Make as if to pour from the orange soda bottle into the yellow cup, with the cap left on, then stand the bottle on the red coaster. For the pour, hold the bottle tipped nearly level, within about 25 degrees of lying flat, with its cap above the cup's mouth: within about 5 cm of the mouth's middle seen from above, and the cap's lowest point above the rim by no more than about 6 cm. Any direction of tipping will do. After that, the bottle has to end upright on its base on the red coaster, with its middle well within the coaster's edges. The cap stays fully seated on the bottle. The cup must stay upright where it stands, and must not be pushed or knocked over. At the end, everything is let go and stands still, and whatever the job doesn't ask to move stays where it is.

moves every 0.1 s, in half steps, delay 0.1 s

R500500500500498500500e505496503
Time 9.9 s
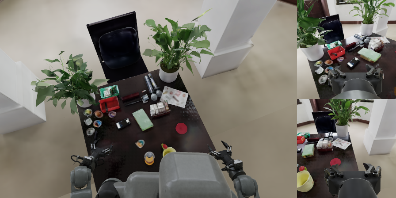C565 R597798316481558579597498525090e608729167 L430799320522560577596501471090e428755176

R497504501497494496500e522486510
R493508501496486491500e546472521
R486512501493476487500e565460535
R477516503493470484500e583450552
R467518506491464483500e597442573
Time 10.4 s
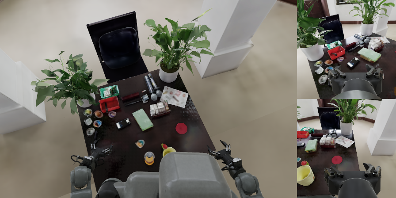C565 R595800316476562575593493535090e618723173 L430799320522560577596501471090e428755176

R450524507491456483500e604438593
R433528508492450486500e604440613
R415532505491448488500e600446632
R395534498491444492500e590458649
R374536491492442498500e578472663
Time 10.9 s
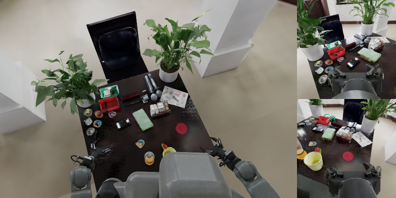C565 R581806318458570558572487568090e640711197 L430799320522560577596501471090e428755176

R358538482495442502500e564488671
R345534470494442506500e546506675
R338528457493446512500e528524670
R336522449494450515500e511538660
R342516439493454517500e498550646
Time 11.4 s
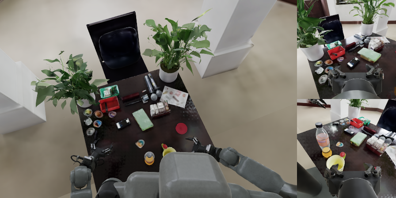C565 R550812314436570533538491592090e653709232 L430799320522560577596501471090e428755176

R351506435494458519500e488554627
R369498440495466518500e481552607
R391494448496474516500e478548584
R417494456497480514500e480538560
R451496473498488508500e487524536
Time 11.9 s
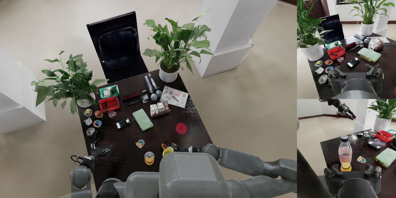C565 R517813300421560507508499600090e650721261 L430799320522560577596501471090e428755176

R479498488498494503500e494512515
R493500496
hold
hold
hold
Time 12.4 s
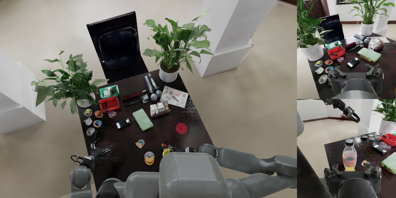C565 R511813296418557502503500600090e648725266 L430799320522560577596501471090e428755176

hold
R481512501
R461526501
R445536496
R439540491500498500500
R439542491
R440540489
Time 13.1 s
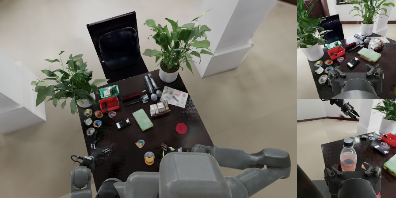C565 R501820298418557504504499600090e643732276 L430799320522560577596501471090e428755176

R451532493
R463524493
R477516496500500500478
R486510497500500500478
R495504497500500500464
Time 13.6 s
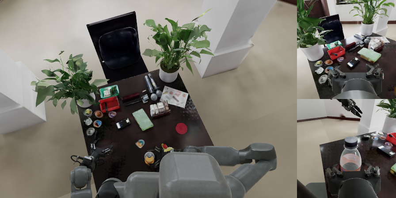C565 R492826297418557503503499600084e636740284 L430799320522560577596501471090e428755176

R500502500500500500476
R500502500500500500485
R500502500500500500486
R500502500500500500486
R502502501500500500486
R502488501
R502474501
R500442500
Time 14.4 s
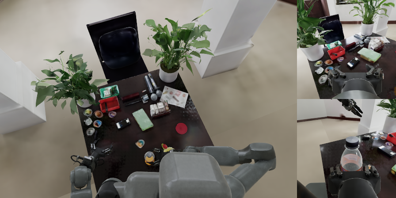C565 R492825297418557503503499600063e636740284 L430799320522560577596501471090e428755176

R496418503
R495416504
R497424505
R501454503
R499478502
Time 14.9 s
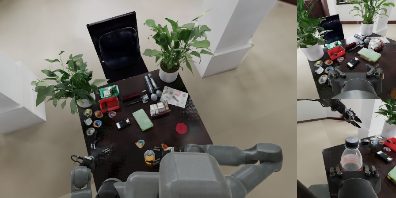C565 R491810297418557503503500600063e639735282 L430799320522560577596501471090e428755176

R499494502
R500496500
R500494500
R499494502
R497496501
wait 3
R511484509505500498490
R522470517514500496490
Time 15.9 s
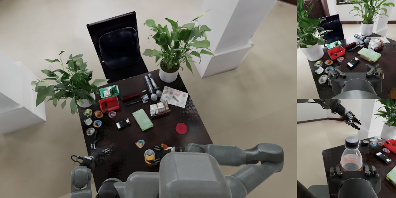C565 R492808297418557503503499600063e640733281 L430799320522560577596501471090e428755176

R540456531520502493490
R548452536523504492490
R551452540525504493490
R552456538522504494490
R554462542522504494490
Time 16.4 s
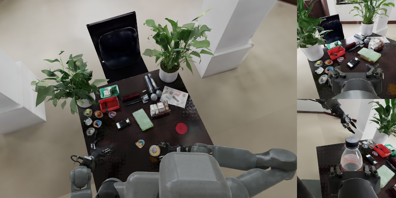C565 R501798304421559514504482598063e646725272 L430799320522560577596501471090e428755176

R557466546523504492490
R560472545523504492490
R561474546522504494490
R563486547520506493490
R566494551521506491490
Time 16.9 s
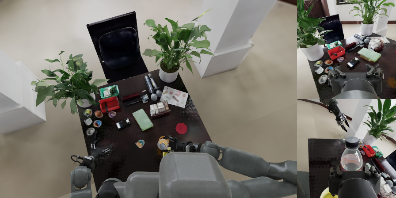C565 R512791312424560525503465594063e651717259 L430799320522560577596501471090e428755176

R563510547523504492490
R563522547522506494490
R559542538518506492490
R553552532518506492490
R544562525518504492490
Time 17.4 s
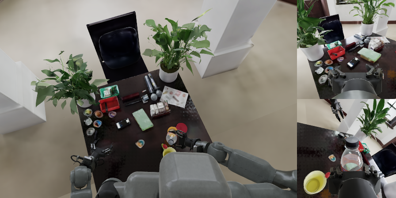C565 R527794325428557541504445583063e653714248 L430799320522560577596501471090e428755176

R538570519518504492490
R528574511517502494490
R519576506517502494490
R512572502516502493490
R508566498516502493490
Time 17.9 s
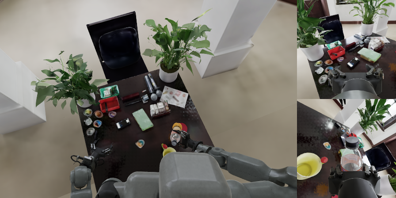C565 R535808330433552553502430571063e652717252 L430799320522560577596501471090e428755176

R504554497518502492490
R503548495518502492490
R499538493517500494490
R501534494517500494490
R502528497520502493490
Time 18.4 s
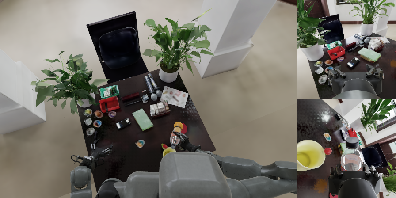C565 R536818332437545563499418557063e650725260 L430799320522560577596501471090e428755176

R500526496520502493490
R497522494520500493490
R498520495520500493490
R497518496522502494490
R497516496523502492490
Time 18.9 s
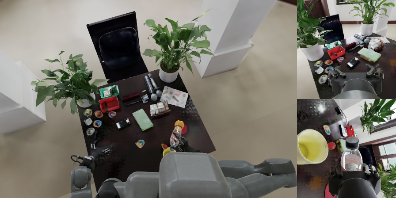C565 R537822332440536572495409542063e647732265 L430799320522560577596501471090e428755176

R497516494524500490490
R497516494525500491490
R498512495528502491490
R496508495530502492490
R494504494519500495490
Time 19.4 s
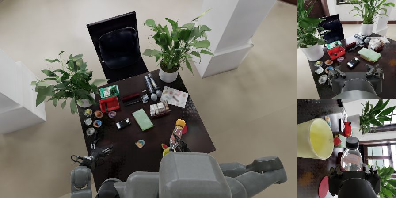C565 R537824333445521581488402517063e642742269 L430799320522560577596501471090e428755176

R494506494e495516493
Re501504489
hold
R505502498
R503502499
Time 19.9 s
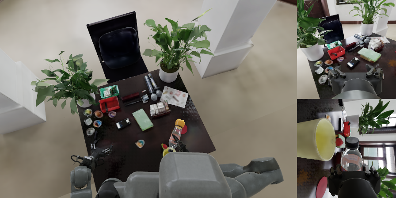C565 R536824332445518582487402512063e641746268 L430799320522560577596501471090e428755176

hold
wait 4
R502488501491502504490
R502476501482502508490
R503458506473504515490
R508450509468504516490
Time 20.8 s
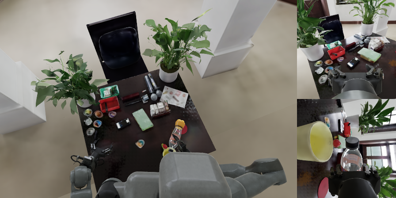C565 R536822332445523580491403522063e643741266 L430799320522560577596501471090e428755176

R514446517467504518490
R519444524468506516490
R522450531468506516490
R521450532470506517490
R526456540470506517490
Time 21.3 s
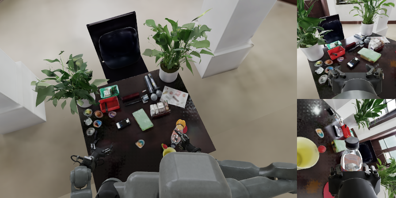C565 R538813335443539572506415552063e650726259 L430799320522560577596501471090e428755176

R524460539470504517490
R527468542471504516490
R527474542470506517490
R527482545470506517490
R526488544470504517490
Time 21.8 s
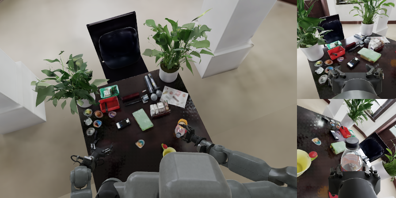C565 R544808342438551560521437575063e652718252 L430799320522560577596501471090e428755176

R526492544470504517490
R526492544468504516490
R523498545468504516490
R522502547470504517490
R517520539470504517490
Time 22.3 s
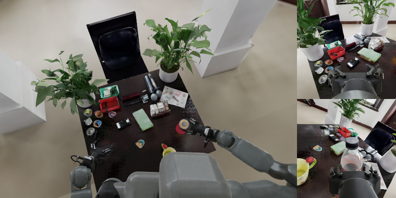C565 R550808350432557545531467589063e652718255 L430799320522560577596501471090e428755176

R514530536470504517490
R509540525467502518490
R506544522467502518490
R501550514480502512490
R496552507493500505490
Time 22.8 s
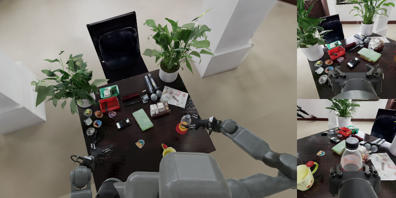C565 R554817357425558532537497593063e649722265 L430799320522560577596501471090e428755176

R493542496
R494530494
R495516497
R495510497
R497506498498500499515
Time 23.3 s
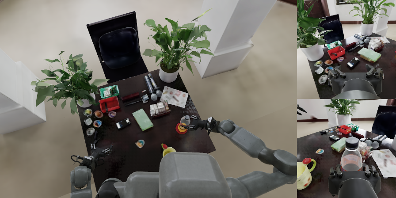C565 R554824358424557531537500593063e647726269 L430799320522560577596501471090e428755176

R497506496498500499515
R498506495497500501512
R496502495
R497502496
hold
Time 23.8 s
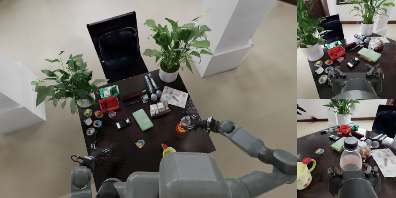C565 R553825357424558530537500593076e647726269 L430799320522560577596501471090e428755176

hold
R513484493500500500513
R527466488500500500513
R555436483503500499509
R574416479
